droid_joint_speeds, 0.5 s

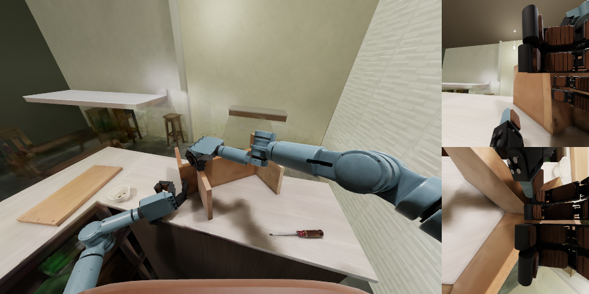R joints 1 111 109 20 -86 -30 53, 537 103 175, 0 2 -100, -85 -53 -1, 0, tips -73 -89 89, -67 -95 101, -41 -92 86, -14 -82 62, 5 -92 53. L joints -93 -87 -110 87 -96 -86 6, 507 231 75, 94 34 0, 30 -85 43, 84, tips -77 66 113, -92 161 115, -69 175 111, -12 82 59, 8 91 53. Torso joints 380. Base. Camera 50 1 561, 86 0 -50, 0 -100 0

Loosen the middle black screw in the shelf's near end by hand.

[0.00, 0.00, 0.00, 0.00, 0.00, 0.00, 0.00, 1.00, 0.000, 0.000, 0.000, 0.000, 0.000, 0.000, 0.000, 0.000, 0.000, 0.000, 0.000, 0.000, 0.000, 0.000, 0.000, 0.02, -0.02, -0.01, -0.06, -0.06, -0.01, 0.09, 0.43, 0.000, 0.000, 0.000, 0.000, 0.000, 0.000, 0.000, 0.000, 0.000, 0.000, 0.000, 0.000, 0.000, 0.000, 0.000, 0.000, 0.000, 0.000, -0.002]
